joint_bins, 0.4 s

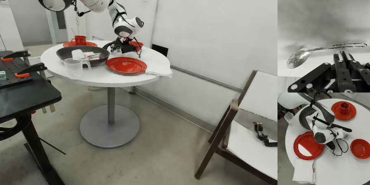R joints -27 86 43 -49 0 118 -105, 753 79 20, 0 71 -70, -100 2 2, 6. Camera 29 -756 340, 69 50 -53, 64 -76 11

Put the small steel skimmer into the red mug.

129 131 127 136 128 123 126 13
